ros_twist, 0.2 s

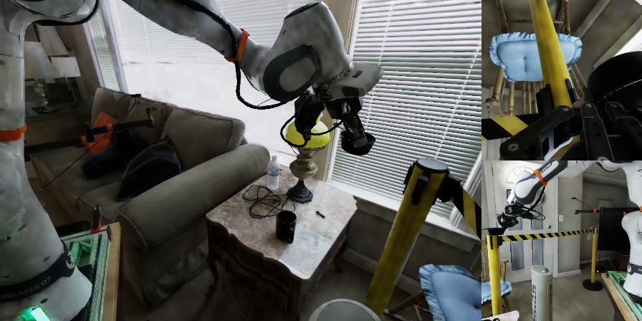R 745 -87 500, 54 -12 -83, 52 83 22, 7. Camera 263 -466 733, 34 83 -45, 92 -39 -1

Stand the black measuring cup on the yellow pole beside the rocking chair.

twist: {linear: {x: 0.052, y: -0.073, z: 0.028}, angular: {x: 0.02, y: 0.03, z: -0.02}}
gripper: {position: 0.000}
